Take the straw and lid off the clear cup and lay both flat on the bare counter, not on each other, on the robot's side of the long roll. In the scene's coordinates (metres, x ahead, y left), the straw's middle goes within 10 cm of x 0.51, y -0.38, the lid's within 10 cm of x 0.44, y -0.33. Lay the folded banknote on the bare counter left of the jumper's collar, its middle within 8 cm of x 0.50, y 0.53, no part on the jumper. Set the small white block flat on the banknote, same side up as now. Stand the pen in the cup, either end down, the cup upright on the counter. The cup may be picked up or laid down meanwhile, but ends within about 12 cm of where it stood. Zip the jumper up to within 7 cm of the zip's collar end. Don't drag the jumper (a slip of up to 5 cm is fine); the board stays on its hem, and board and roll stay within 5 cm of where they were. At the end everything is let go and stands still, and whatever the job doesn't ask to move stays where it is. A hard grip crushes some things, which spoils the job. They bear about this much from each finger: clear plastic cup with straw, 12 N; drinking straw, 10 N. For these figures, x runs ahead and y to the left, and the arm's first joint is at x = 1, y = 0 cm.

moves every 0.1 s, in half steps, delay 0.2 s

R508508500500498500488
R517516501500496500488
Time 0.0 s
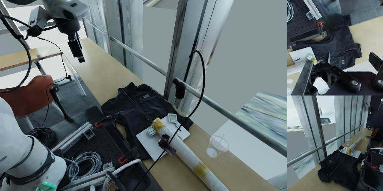C544 R433571383497598518464482592087e366505273

R538536503500490500491
R559554503500484500500
R559550503498486501500
R569556500498484499500
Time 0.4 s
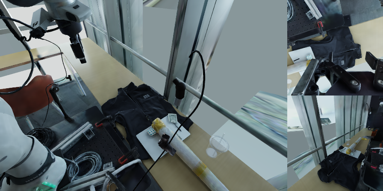C544 R436575384495598518460482590075e369503275

R574558503498482499500
R580564503497480497500
R565552502497484497500
R567554501498484499500
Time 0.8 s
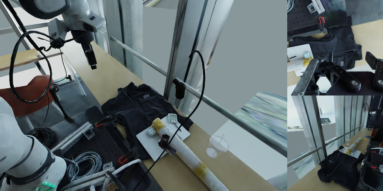C544 R444582385494598517454482587075e374500280

R570554502498482499500
R580560503497480497500
R566546504497484497500
R568548505497484497500
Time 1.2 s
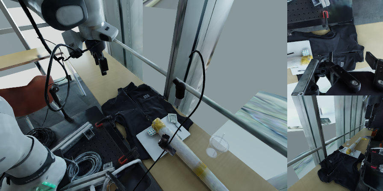C544 R453592385492598515447483583075e382496286

R573550508498482499500
R581556507499480498500
R569544507499484498500
R573548506498482499500
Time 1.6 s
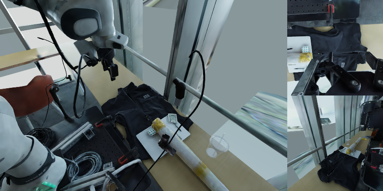C544 R460599385491599514441483579075e389494292

R575550507497480497500
R584556509497478497500
R569546507497484497500
R573550508498484499500
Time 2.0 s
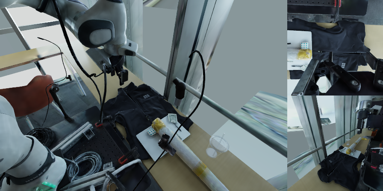C544 R468606386489599513435483574075e398494299

R577554506497482497500
R586558508497480497500
R571546506497484497500
R573550508498482499500
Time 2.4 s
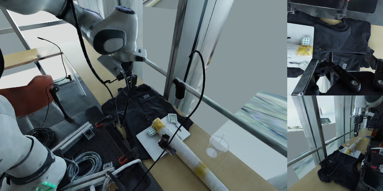C544 R477614386488599511430484569075e407494306

R575554507498480499500
R585560506499478496500
R573548506499484496500
R574552505497484497500
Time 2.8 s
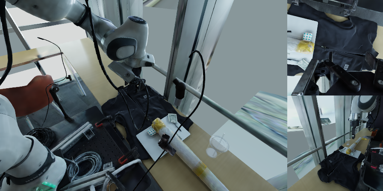C544 R486623387487599509424484562075e418497313

R577554506497482497500
R584558509497478497500
R571546506499482496500
R574552505499482498500
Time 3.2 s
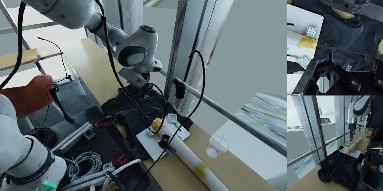C544 R495631387486599507419485556075e427501319

R577556506498482499500
R585560506497480497500
R573548506497484497500
R574552505497482497500
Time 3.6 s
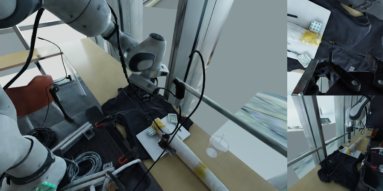C544 R502638388485599506415484551075e434506323

R577554506499480496500
R585560506499478496500
R570548504499484498500
R574552505498484499500
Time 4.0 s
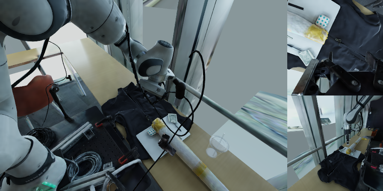C544 R512647389485599504411485543075e443514328

R577554506498482499500
R585560506498478499500
R568546503496482499500
R569550500496482499500
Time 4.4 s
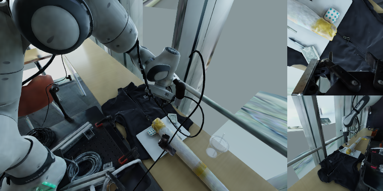C544 R520654390486599503408486537075e450520331

R571552502494480502500
R580556501494478502500
R567544501496482501500
R569550500496482501500
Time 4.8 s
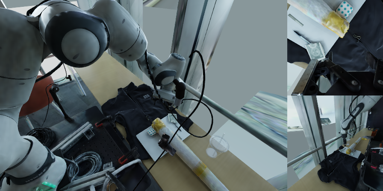C544 R529663390486599500405486528075e457531334

R573552499496482501500
R575554501494480502500
R567544501496484501500
R561542501496484501500
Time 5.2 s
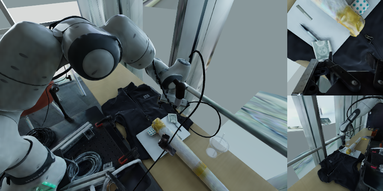C544 R536670391485599499403486522075e462540336

R554536501496486501500
R550528500496486501500
R546524501496488499500
R539518499496490499500
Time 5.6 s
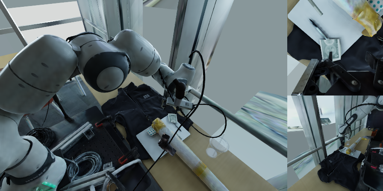C544 R543676391485599497402486516075e466550337

R533514499496492499500
R530510495496492501500
R527508494496492501500
R527508494496492501500
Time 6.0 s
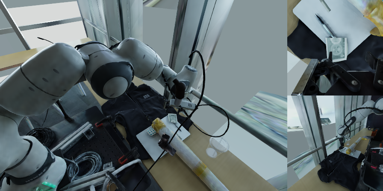C544 R547680392485599496402486513075e468557338

R527508492496492501500
R521506494496494499500
R517502493
R512498492
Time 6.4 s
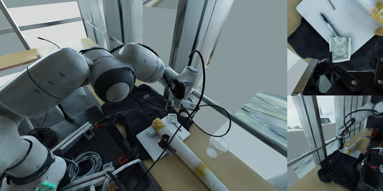C544 R549682392485599496402486511075e469561338

R510494493
R508492491
R507492494
R505496494
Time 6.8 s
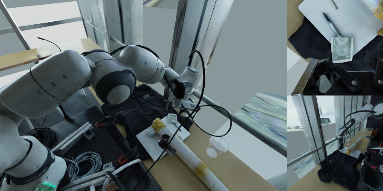C544 R550682392486599495401486510075e469562338

R501500496
hold
hold
hold
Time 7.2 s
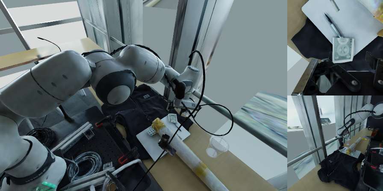C544 R551681391486599494401486510075e469562338

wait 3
R501510498
R501522498
R503540495
R505552494
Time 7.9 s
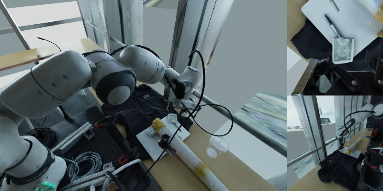C544 R550682391485599494401486510075e469563338

R507554496
R508550500
R511542503
R512532507505500496500
